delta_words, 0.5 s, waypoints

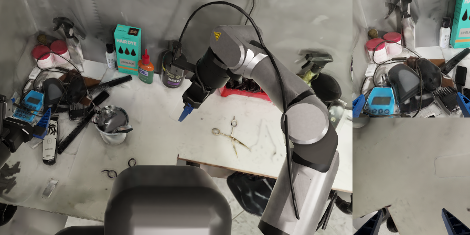R 108 753 454, -30 94 -15, 53 30 80, 67. L -334 737 435, 22 27 94, 97 2 -23, 101. Camera 863, 8 86 50, 100 -10 0

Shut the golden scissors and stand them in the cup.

R right 149 down 68 away 3 tipnear 3 cw 24 tipright 26 open 1
